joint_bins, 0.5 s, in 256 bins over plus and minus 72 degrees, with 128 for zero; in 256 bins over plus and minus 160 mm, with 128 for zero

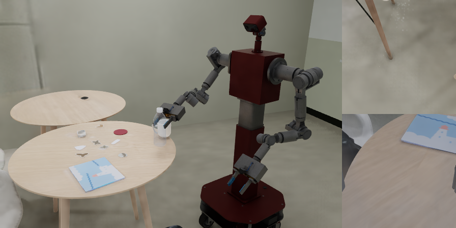R joints 139 -96 39 58 -6 -34 -138, 630 -78 184, 86 39 -34, 41 -91 -1, 63. L joints -78 -89 105 -102 19 44 -24, 468 370 -36, 75 0 -66, 2 -100 2, 74. Torso joints 166. Base. Camera 1461 1292 830, -52 -78 -34, -83 55 0

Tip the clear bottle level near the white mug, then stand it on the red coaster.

128 131 127 134 131 126 127 201 128 128 128 128 128 128 128 255 128 128 128 128
